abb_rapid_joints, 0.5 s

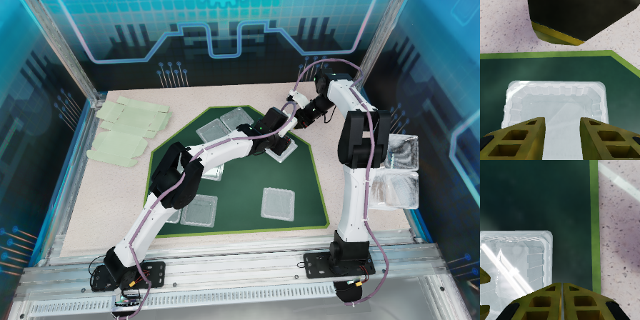R joints -2 132 114 -65 -29 -41, 478 -239 75, 12 49 -87, 68 -68 -29, 0. L joints -50 141 118 -21 -3 -3, 417 -186 70, 49 -52 -70, -73 -69 0, 25. Camera -136 -6 824, 53 -3 -85, -6 -100 0
T_ROB_R: MoveAbsJ [-2.0,132.0,114.0,-64.8,-28.9,-40.5], vmax, fine, tool0;
T_ROB_R: g_MoveTo 0.0;
T_ROB_L: MoveAbsJ [-50.2,140.9,117.5,-21.2,-2.5,-2.6], vmax, fine, tool0;
T_ROB_L: g_MoveTo 25.2;

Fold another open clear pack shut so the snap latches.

T_ROB_R: MoveAbsJ [0.6,122.9,105.1,-60.2,-25.1,-33.0], vmax, fine, tool0;
T_ROB_R: g_MoveTo 30.0;
T_ROB_L: MoveAbsJ [-46.8,122.1,93.8,-17.6,2.1,2.2], vmax, fine, tool0;
T_ROB_L: g_MoveTo 25.3;
